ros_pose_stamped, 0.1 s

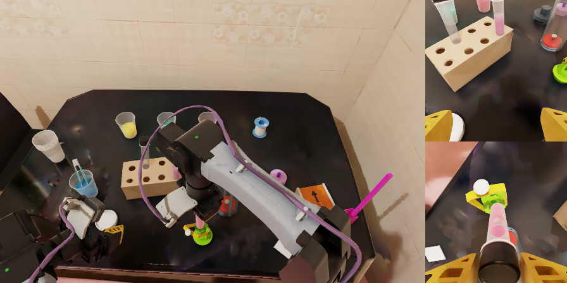R 224 19 201, 1 5 -100, 72 69 4, 30. L 189 235 174, 75 -44 -49, -50 -86 -1, 68. Camera -61 -31 788, 64 4 -77, 7 -100 0
right_pose: {position: {x: 0.2240, y: 0.0188, z: 0.2013}, orientation: {x: -0.392, y: -0.920, z: -0.023, w: 0.007}}
right_gripper: {position: 0.0296}
left_pose: {position: {x: 0.1890, y: 0.2348, z: 0.1740}, orientation: {x: 0.833, y: -0.228, z: 0.487, w: 0.128}}
left_gripper: {position: 0.0679}

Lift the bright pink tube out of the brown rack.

right_pose: {position: {x: 0.2245, y: 0.0166, z: 0.2003}, orientation: {x: -0.395, y: -0.919, z: -0.018, w: 0.006}}
right_gripper: {position: 0.0000}
left_gripper: {position: 0.0683}
